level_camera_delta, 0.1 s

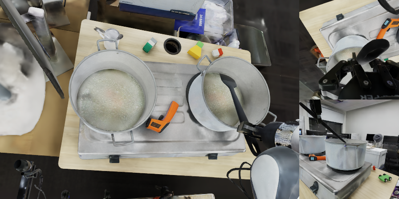R 440 594 81, 4 97 22, -95 -3 32, 34. Camera 983, 23 94 26, 97 -23 0

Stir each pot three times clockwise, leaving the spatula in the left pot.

R487463536480509506466
